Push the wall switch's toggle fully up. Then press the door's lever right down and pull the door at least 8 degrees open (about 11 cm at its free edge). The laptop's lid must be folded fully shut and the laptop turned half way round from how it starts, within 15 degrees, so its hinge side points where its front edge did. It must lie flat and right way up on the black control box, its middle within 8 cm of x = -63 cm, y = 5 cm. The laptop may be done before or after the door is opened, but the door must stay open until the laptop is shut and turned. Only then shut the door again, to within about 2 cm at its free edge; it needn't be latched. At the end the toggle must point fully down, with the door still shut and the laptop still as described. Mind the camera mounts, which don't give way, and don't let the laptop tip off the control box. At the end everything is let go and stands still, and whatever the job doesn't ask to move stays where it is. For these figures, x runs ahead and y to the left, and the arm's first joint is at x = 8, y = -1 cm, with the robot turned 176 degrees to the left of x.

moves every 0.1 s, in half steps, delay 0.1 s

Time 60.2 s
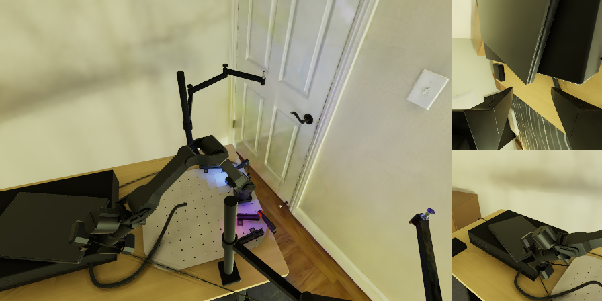C546 R398684327424563482561578515051

R555452527498502501517
R555436543498504501517
R551428586500508504508
R549430620501512509500
R547434643501516509500
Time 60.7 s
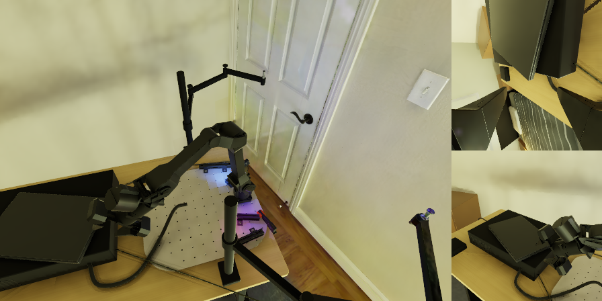C546 R412668343421560486559580511068

R548432645501516509500
R550432648501516509500
R548432649499516510500
R547432647499516510500
R547432647501516509500
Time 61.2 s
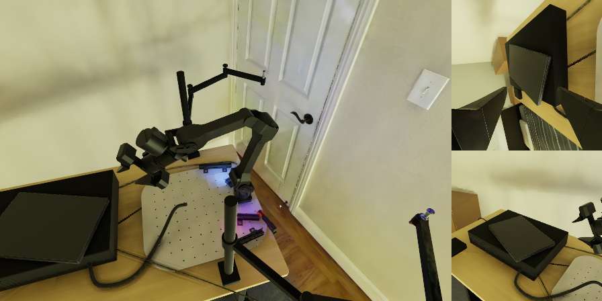C546 R424650381415553498553585502068

R557430644501522509500
R564428639501526509500
R580424627501536506500
R591424620502544503500
R603422615502550503500
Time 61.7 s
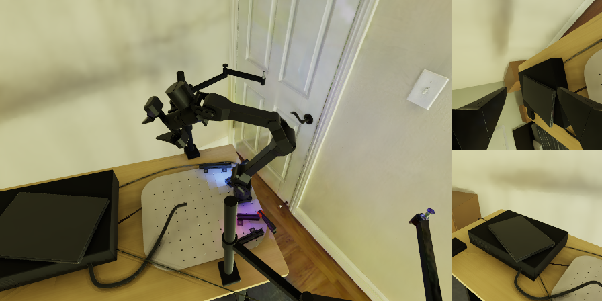C546 R439633411414548517547588492068

R605424616500552504500
R613438613501558502500
R618450610501564502500
R627460609501570502500
R632464609500572500500
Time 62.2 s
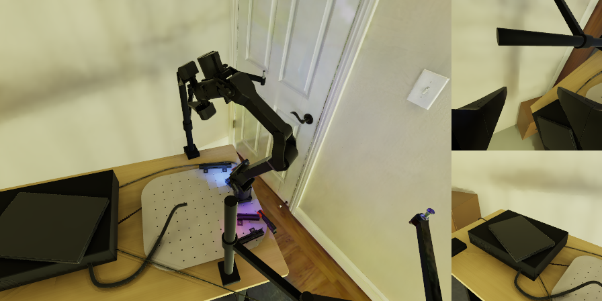C546 R467617440432545558535589471068

R640474599503572501500
R646486590503572501500
R653494579504572502500
R659496570506572501500
R664500555509568499500
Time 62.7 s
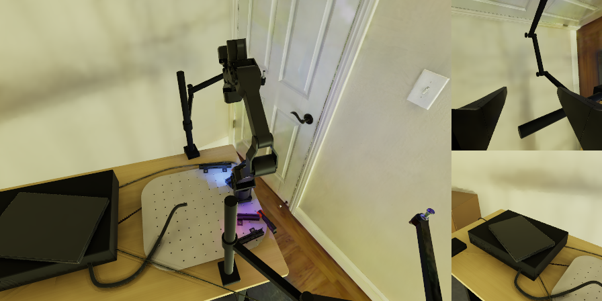C546 R507612465485542589507591458068

R667498544509566499500
R670498530511564498500
R672500522512562497500
R674502507516560495500
R673504493516560492500
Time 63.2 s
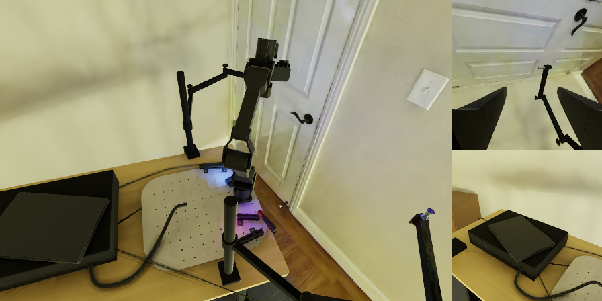C546 R550612473536533587489594469068

R674504483517560489500
R673504479519558488500
R671508468517554485500
R667510457515550483500
R662510446516546480500
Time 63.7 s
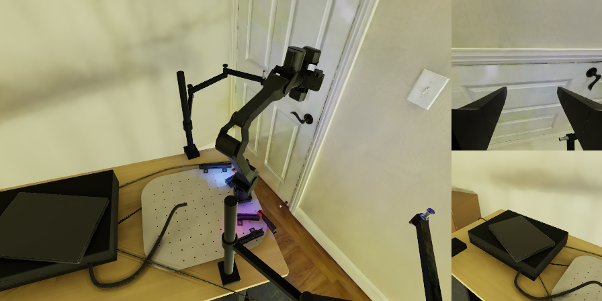C546 R589613467574516566489599488068

R660510440514544477500
R659512434512544478500
R656510436512542478500
R650510439510538478500
R645506442508536479500
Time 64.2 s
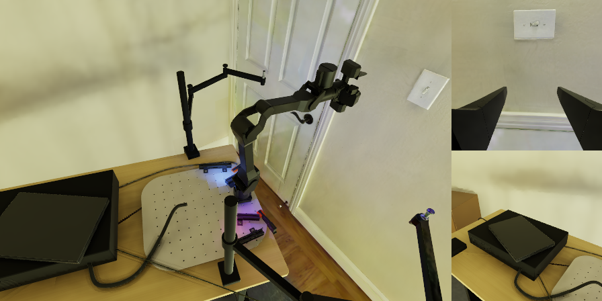C546 R629616452594495534505600501068

R631504446506532480500
R621504452506528482500
R578504470503518489500
R542502483501510494500
R514500496
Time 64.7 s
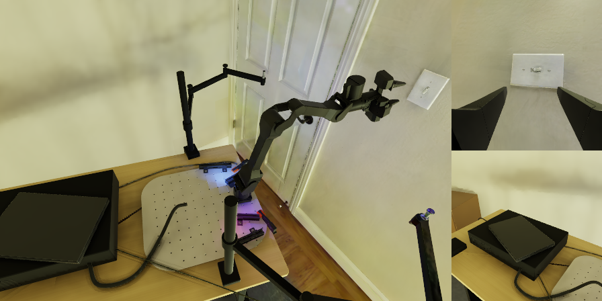C546 R658618441597481511519598502068

R505498497
hold
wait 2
R506500501
R512498500
R537492498
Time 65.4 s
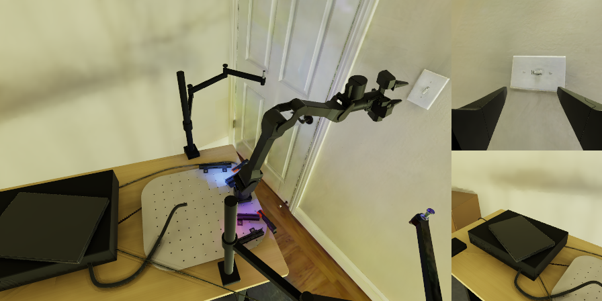C546 R659618441597480511520598502068

R558484499
R566484499502502499500
R562488501
R544490503
R532494501
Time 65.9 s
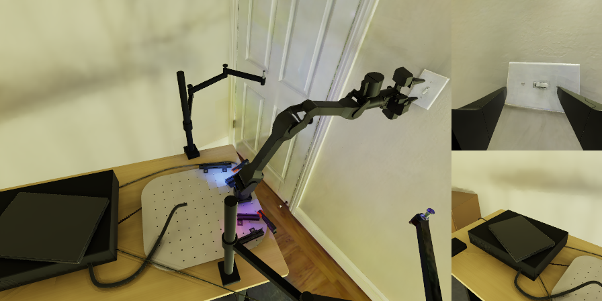C546 R674615440597480510520598502068

R516496499
R508500502
R503502501
hold
R500500500500500500460
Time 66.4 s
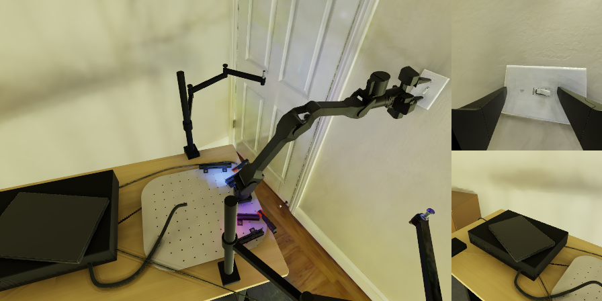C546 R676615441597480510520598502068

R499500498500500500460
R499500498500500500465
R496494500501500497486
R492482498501500494505
R493486497
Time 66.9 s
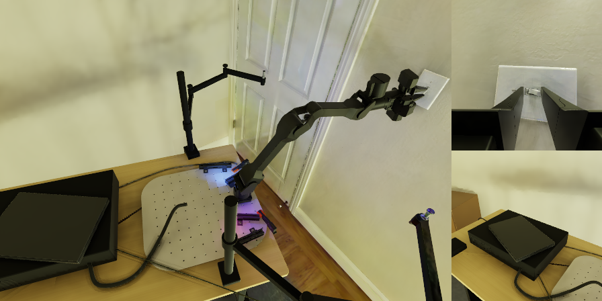C546 R677617440598482509518598501020

R496488500
R496490500
hold
hold
hold
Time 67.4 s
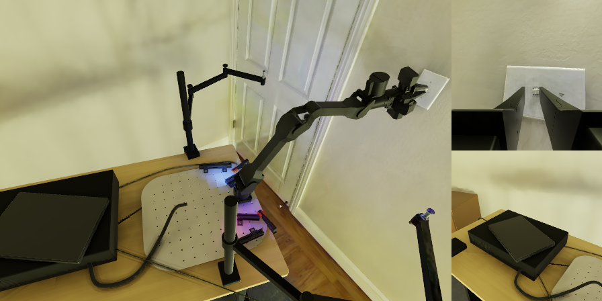C546 R675615440597479509521598502018

hold
R497500499
R494502499
R477510498501500502528
R461516498501500502528
R436530507499496503516
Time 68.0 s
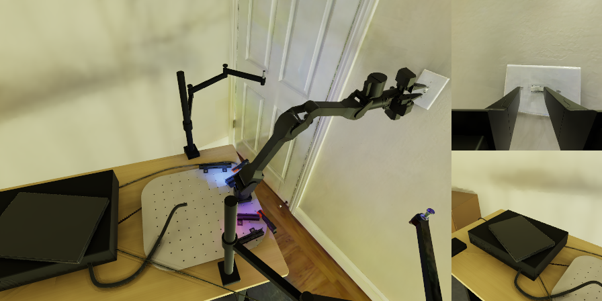C546 R672616440597480510520598502040

R419540513498492504500
R403542542495478515500
R396534567493464523500
R395538585492454524500
R399548587490454522500
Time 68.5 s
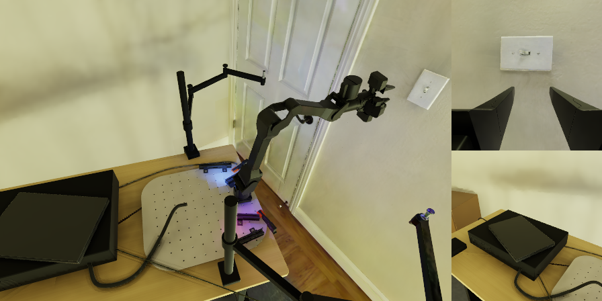C546 R650624450596491528509600501047

R411578584493458516500
R422596582496464509500
R428612581496466505500
R431614578497468502500
R431616578497468502500
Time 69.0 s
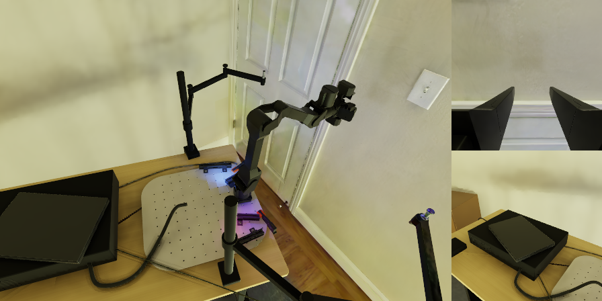C546 R629645470582503558499600498047

R431618578497468502500
R431616578497468502500
R429614580497468502500
R437612580498470501500
R442612581498472501500
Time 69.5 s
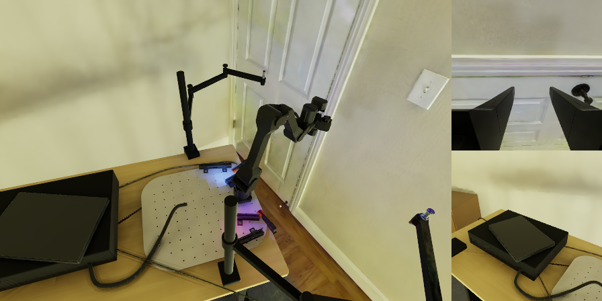C546 R612674490563506578497600495047

R453610584500474500500
R460608587500476500500
R462606590502476499500
R466606589502478499500
R467600582502478499500
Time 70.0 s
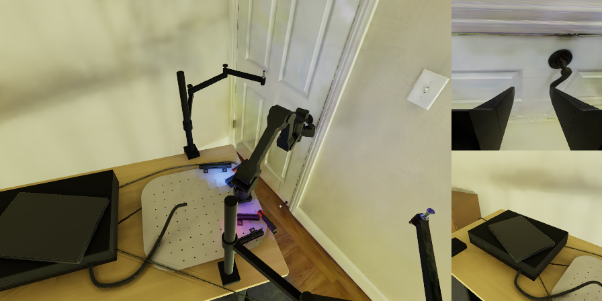C546 R600705513543506590498600495047

R470590576501480497500
R480558550501488497500
R489530528502494499500
R495508510
hold
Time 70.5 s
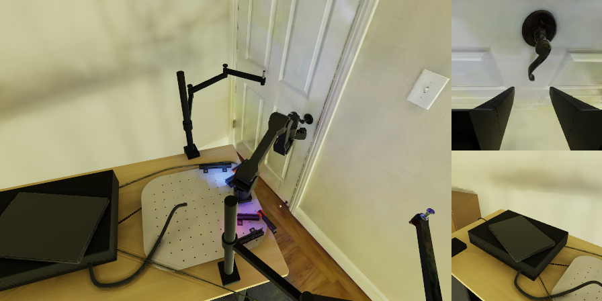C546 R595718524534505594500600495047

hold
hold
R503500505
R505502511
R512500535
R519498557
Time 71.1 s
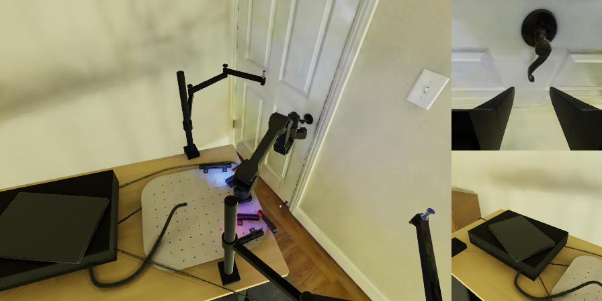C546 R596719527533504594500600495047

R522498569500500500491
R525498570500500500491
R522500557
R517500546
R511508533490500492472
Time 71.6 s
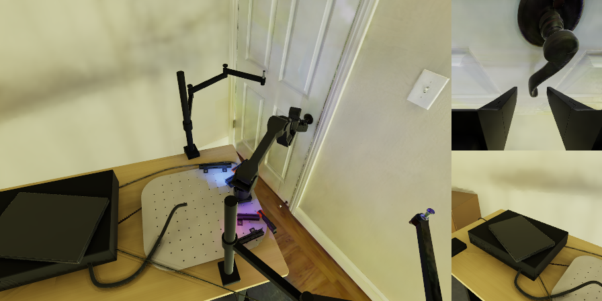C546 R601719542533505594500600495039

R508516524479502485473
R503530512460502473487
R502540503448502466500
R505542497438502458500
R510556489432504455500
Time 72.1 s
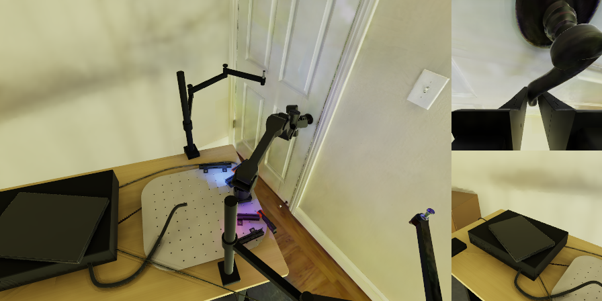C546 R603725544536525590519592467013

R514552482431504454487
R514550477433504457487
R515540474444504464490
R512528478456504471491
R507520481468502480491
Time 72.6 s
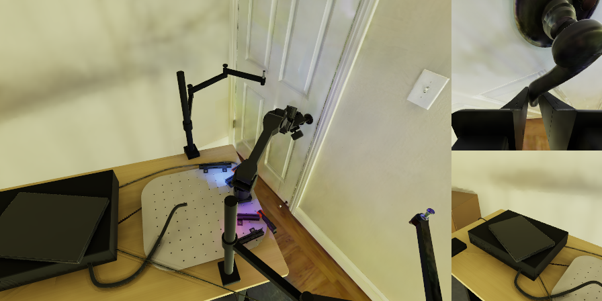C546 R606737540553553566545548425009

R503514486477502486491
R486506490494500499491
R474502488510500508490
R458500482515500512490
R445498480515500512490
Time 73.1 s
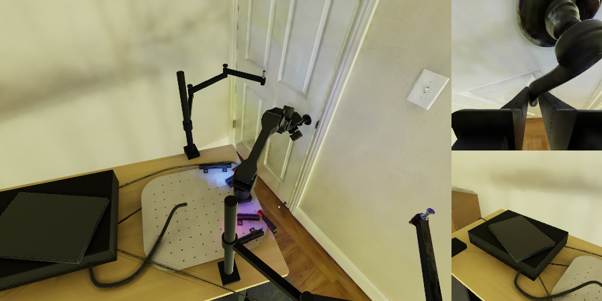C546 R602737538554554564546545424010

R438502473507500507491
R433506469
R430508468
R430508468
R435506472
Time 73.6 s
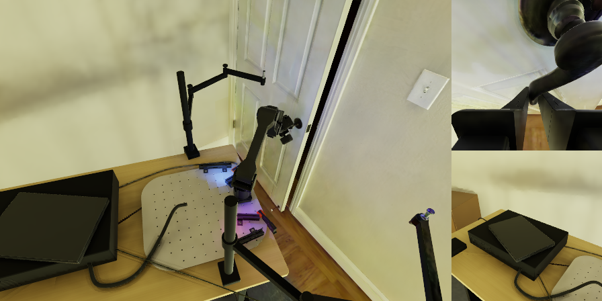C546 R587737531552552567544551426009

R438508473
R459506481
R478506488
R493504497
R498504497
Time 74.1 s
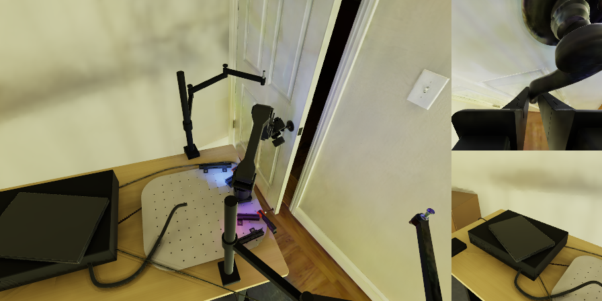C546 R577737527552552567544551426008

R499504498
R498506497
R499504498
R499504498
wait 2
R504502500
R509502504
R532502510
R551500518497500499492
R565498525
R566498527
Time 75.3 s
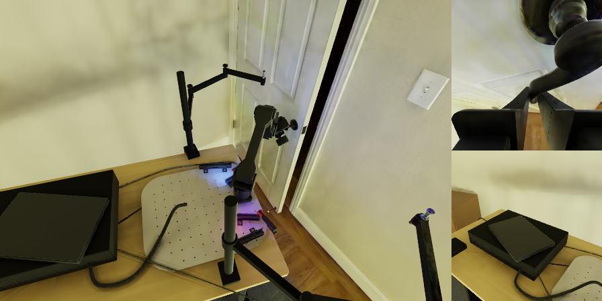C546 R584737530552553567544550426007

R565498528499500498493
R562498527
R554498525
R547496522
R537496517
